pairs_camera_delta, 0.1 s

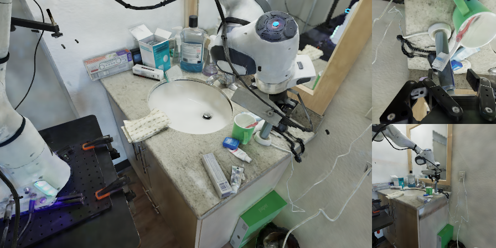R 274 -50 680, 33 37 87, -70 -53 49, 64. Camera 590, 1 -71 -70

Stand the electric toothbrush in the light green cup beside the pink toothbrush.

position x=+7 y=+0 z=-1 rotation rx=-0.4 ry=+1.0 rz=-0.5 grip=+1
